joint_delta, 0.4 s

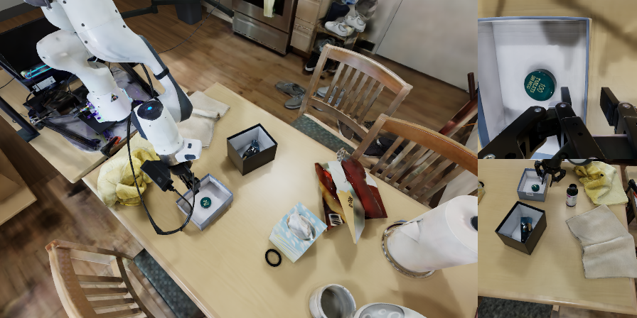R joints -4 22 -3 -132 11 169 -100, 582 -93 47, 25 -3 -97, -96 11 -25, 36. Camera 956 -307 836, -34 44 -83, 79 61 0

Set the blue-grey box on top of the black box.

R485520517505507517483501
